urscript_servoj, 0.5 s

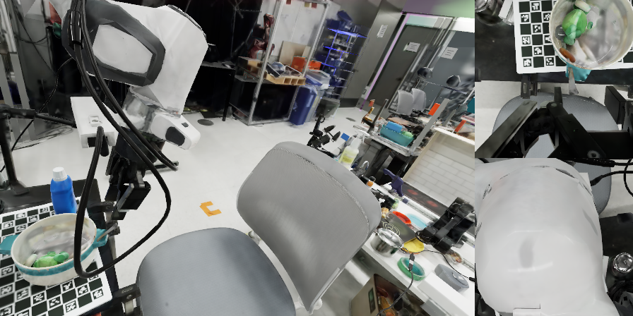R joints -11 -8 8 -149 -3 122 -6, 342 -33 320, -32 -4 -94, -8 100 -2, 50. Camera 312 -400 657, 54 69 -49, 84 -50 22
servoj([-0.1942, -0.1467, 0.1345, -2.5937, -0.0509, 2.1373, -0.1088])
rq_move(113)

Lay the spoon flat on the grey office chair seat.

servoj([-0.1936, -0.1067, 0.1217, -2.5700, -0.0514, 2.1544, -0.1252])
rq_move(115)
